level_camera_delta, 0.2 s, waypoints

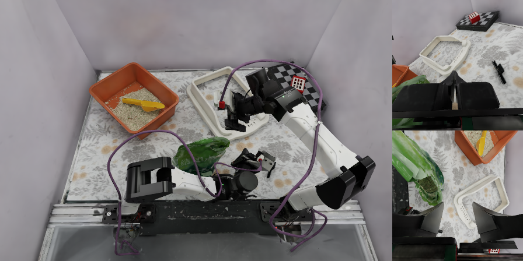R 98 674 450, -72 67 20, 1 -27 96, 72. L 176 778 370, 39 9 92, 82 42 -39, 0. Camera 940, -1 86 51, 100 1 0

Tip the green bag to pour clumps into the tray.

R488473455494489497501 L495524494502501502500
